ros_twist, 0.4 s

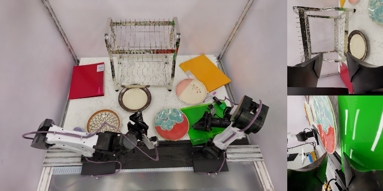R 151 -256 47, 30 84 -46, -3 -47 -88, 35. L 133 65 246, 77 -60 -23, -28 0 -96, 55. Camera -185 47 970, 52 0 -85, -2 -100 -1

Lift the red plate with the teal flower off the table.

right_twist: {linear: {x: 0.000, y: 0.000, z: 0.000}, angular: {x: 0.02, y: 0.00, z: 0.00}}
right_gripper: {position: 0.035}
left_twist: {linear: {x: 0.000, y: 0.001, z: 0.000}, angular: {x: 0.01, y: 0.00, z: 0.00}}
left_gripper: {position: 0.056}
